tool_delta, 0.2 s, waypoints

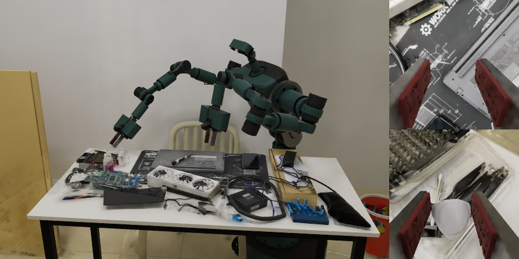R -393 725 1789, -61 70 -37, -55 -3 83, 31. L 65 629 1576, -16 98 -12, -58 0 82, 33. Camera 794, 0 34 94, 100 0 0

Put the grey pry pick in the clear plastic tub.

R504522527504503499495 L500500500500500500501
